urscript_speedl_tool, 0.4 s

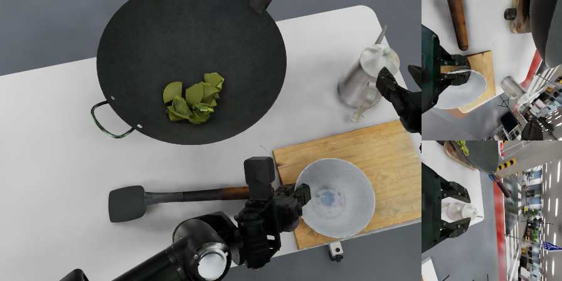R 371 768 425, -6 50 87, 100 0 7, 47. L 197 941 226, 50 69 52, 85 -50 -16, 7. Camera 998, 0 94 34, 100 0 0

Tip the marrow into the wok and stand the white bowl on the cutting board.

speedl(in_tool([0.000, 0.000, 0.000, 0.00, 0.00, 0.00]), a=5) # right
rq_move(126) # right
speedl(in_tool([-0.002, -0.002, 0.003, 0.00, 0.00, 0.00]), a=5) # left
rq_move(255) # left
